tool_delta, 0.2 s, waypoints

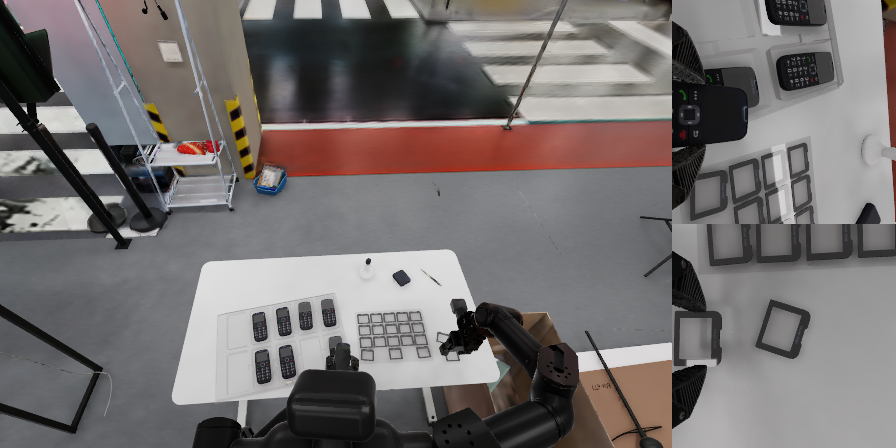R 446 1246 429, 2 100 2, 100 -2 2, 48. L 34 1217 408, 6 70 71, 100 -1 -7, 54. Camera 1279, 1 76 65, 100 -1 0

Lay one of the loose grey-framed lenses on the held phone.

R501499492501501500492 L499500500500500500476
